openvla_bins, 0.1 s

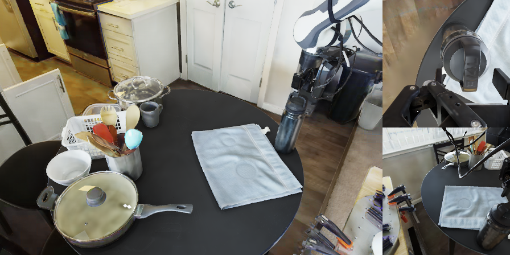R 415 -135 992, 1 77 64, -75 43 -51, 67. Camera 823, -1 -77 -64

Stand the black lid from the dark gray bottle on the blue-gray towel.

128 129 129 128 128 129 75
